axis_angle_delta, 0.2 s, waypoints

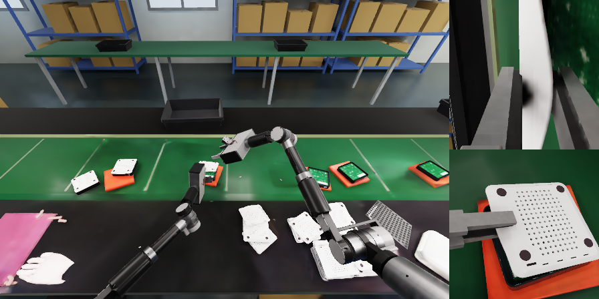R 760 26 201, 37 69 -62, 88 -47 0, 62. L 768 97 74, 92 -15 -36, -35 5 -93, 10. Base. Head 0 42. Camera 144 -1 771, 74 0 -67, 0 -100 0

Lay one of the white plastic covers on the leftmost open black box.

right position: 0.0 0.0 0.0; gripper: 6.0
left position: 0.0 0.1 0.0; rotation: 0.91 -0.31 -0.28 0.3; gripper: 0.0
base: 0.0 0.0 0.0
